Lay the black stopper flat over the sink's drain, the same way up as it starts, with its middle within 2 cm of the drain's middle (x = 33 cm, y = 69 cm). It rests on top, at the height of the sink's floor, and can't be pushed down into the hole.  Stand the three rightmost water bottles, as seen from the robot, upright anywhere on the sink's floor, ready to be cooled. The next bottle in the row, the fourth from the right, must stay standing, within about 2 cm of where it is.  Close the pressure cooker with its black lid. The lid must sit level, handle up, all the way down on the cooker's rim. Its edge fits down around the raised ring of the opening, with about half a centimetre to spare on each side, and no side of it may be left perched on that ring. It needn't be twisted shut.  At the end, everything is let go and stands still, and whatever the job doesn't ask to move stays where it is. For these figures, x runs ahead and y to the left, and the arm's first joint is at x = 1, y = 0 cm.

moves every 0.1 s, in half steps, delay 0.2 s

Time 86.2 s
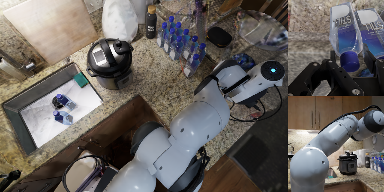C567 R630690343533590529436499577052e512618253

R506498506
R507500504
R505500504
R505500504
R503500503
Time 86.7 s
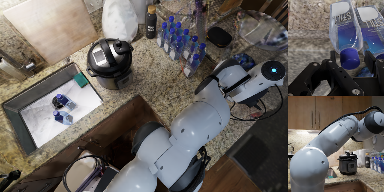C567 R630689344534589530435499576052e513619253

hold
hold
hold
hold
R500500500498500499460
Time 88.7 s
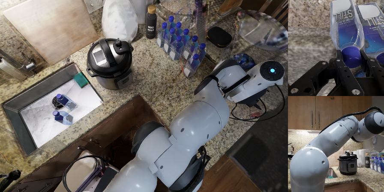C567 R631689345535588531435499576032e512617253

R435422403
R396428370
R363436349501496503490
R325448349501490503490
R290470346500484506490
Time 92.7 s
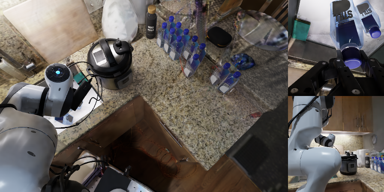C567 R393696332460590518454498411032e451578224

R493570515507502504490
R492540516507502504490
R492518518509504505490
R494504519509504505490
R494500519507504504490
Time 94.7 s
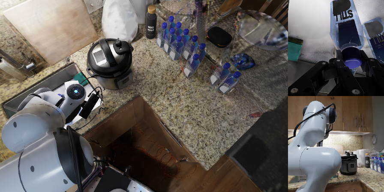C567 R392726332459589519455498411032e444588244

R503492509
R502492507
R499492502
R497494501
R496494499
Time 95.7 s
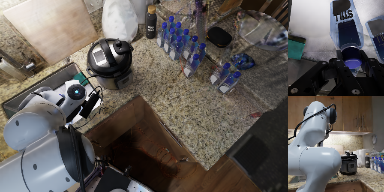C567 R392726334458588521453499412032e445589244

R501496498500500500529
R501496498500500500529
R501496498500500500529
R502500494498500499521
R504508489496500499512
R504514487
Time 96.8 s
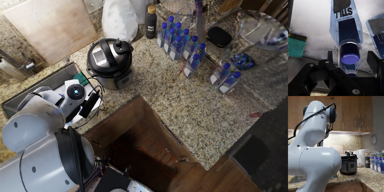C567 R392725334458588522453500412061e445588243

R500504500
hold
R504488499
R512474496
R527440488
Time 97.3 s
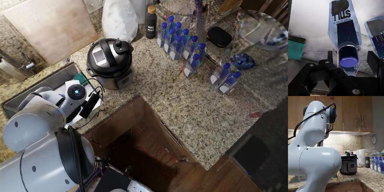C567 R392725333458589521453499412061e445588243

R540406480
R554368470
R562342459
R558346454
R554360453
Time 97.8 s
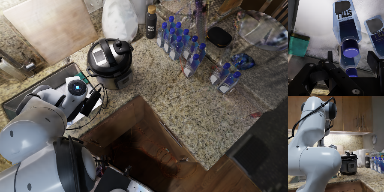C567 R398712333459589520454498411061e449583234

R544396458
R535426465
R523458474
R516478482
R510490489
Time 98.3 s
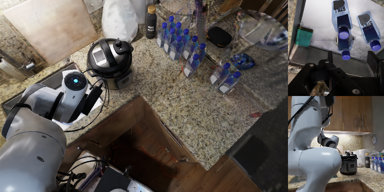C567 R405693328458589520453498412061e454576218

R508492494
R508490496
R507488498
R505490497
R503490497
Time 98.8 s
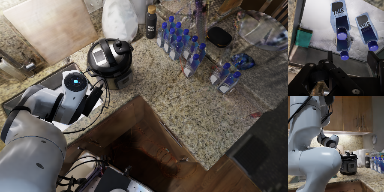C567 R405693327459589520453498412061e455576215

R501494496
R499498497
hold
hold
hold
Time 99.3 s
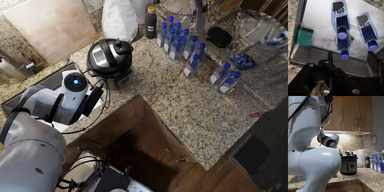C567 R406692327459589521453499412061e455575214

hold
hold
hold
hold
hold
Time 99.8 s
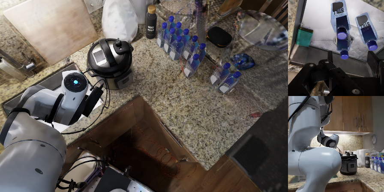C567 R406692326459589521453499412061e455575214

hold
hold
hold
hold
hold
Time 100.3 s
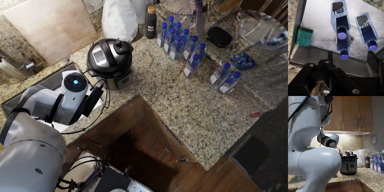C567 R406692326459589521453499412061e455575214

hold
hold
hold
hold
hold
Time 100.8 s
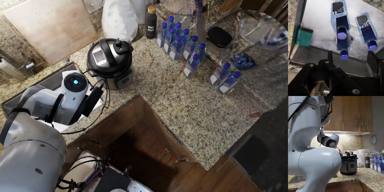C567 R406692326459589521453499412061e455575214

done
